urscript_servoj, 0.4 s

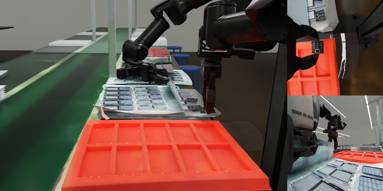R joints -66 -21 114 -44 -86 48 98, 300 -52 127, -55 84 2, -3 0 -100, 11. L joints -24 71 -62 -140 -49 -23 -79, 180 183 78, 0 -3 -100, 5 100 -3, 48. Camera 393 1088 397, 0 -96 -29, -100 -1 1
servoj([-1.1566, -0.3609, 1.9856, -0.7629, -1.4956, 0.8435, 1.7180]) # right
rq_move(225) # right
servoj([-0.4166, 1.2309, -1.0779, -2.4461, -0.8490, -0.4037, -1.3751]) # left
rq_move(123) # left

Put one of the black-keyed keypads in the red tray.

rq_move(255) # right
servoj([-0.3182, 1.3917, -1.0064, -2.4140, -0.8732, -0.3728, -1.2189]) # left
rq_move(157) # left
